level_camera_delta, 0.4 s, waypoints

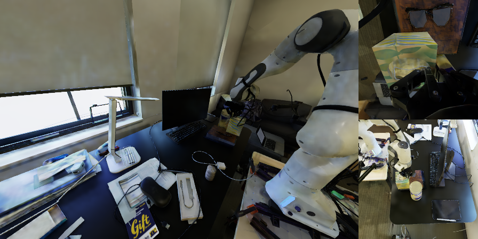R 493 381 856, 10 98 14, -78 0 62, 13. Camera 576, 4 45 89, 100 -8 0

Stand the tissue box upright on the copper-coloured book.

R502517504500500500487
